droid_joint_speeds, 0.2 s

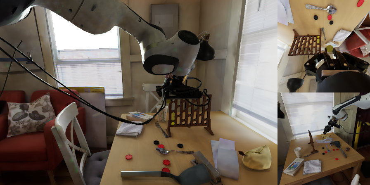R joints -42 36 28 -87 33 134 -85, 767 -149 274, 48 49 -73, -71 71 2, 31. Camera 187 -515 458, 70 68 -22, 69 -72 -3

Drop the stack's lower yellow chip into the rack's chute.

[0.02, 0.55, 0.36, 0.60, 0.38, 0.04, -0.33, 0.77]
